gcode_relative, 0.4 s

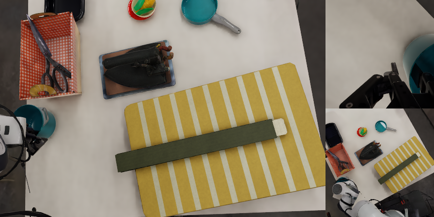R 469 299 70, -3 0 -100, 67 74 -2, 28. Camera 441 -209 784, 16 18 -97, 3 -98 -18

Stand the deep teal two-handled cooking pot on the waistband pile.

G91 G1 X0.0 Y-0.3 Z-0.1 A0.0 B0.0 C0.0 S28.0
